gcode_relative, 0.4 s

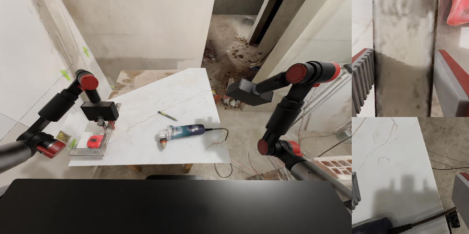R 521 -280 202, 49 13 -86, -23 -94 -27, 60. L 441 367 56, -26 0 -97, -1 100 0, 37. Base. Head 0 56. Camera 110 -2 643, 57 0 -82, 1 -100 1

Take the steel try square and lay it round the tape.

T1 G91 G1 X0.0 Y0.0 Z0.0 A0.0 B0.0 C0.0 S59.9
T2 G91 G1 X-4.0 Y0.8 Z-10.6 A-0.3 B0.8 C-0.2 S0.0
